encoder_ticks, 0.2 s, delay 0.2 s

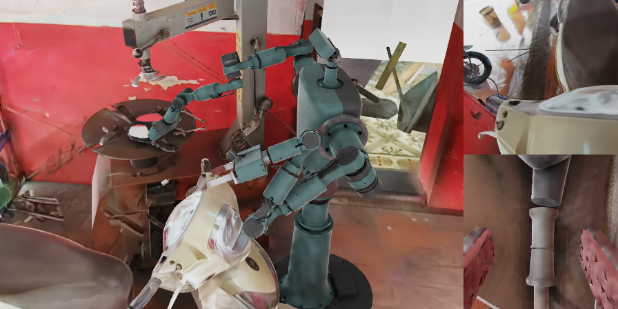R joints -5 111 27 59 73 30 10, 631 -463 48, 40 -35 -84, -66 -75 0, 41. L joints -145 -84 127 -158 5 143 -13, 422 408 470, 93 0 -37, -12 -94 -31, 86. Camera 492 1561 1334, -8 -82 -56, -99 10 0
1988,3315,2360,2721,2877,2394,2158,41,397,1097,3489,250,2105,3679,1896,86

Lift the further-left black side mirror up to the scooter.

1954,3290,2340,2670,2871,2397,2186,39,397,1097,3489,250,2105,3679,1896,86
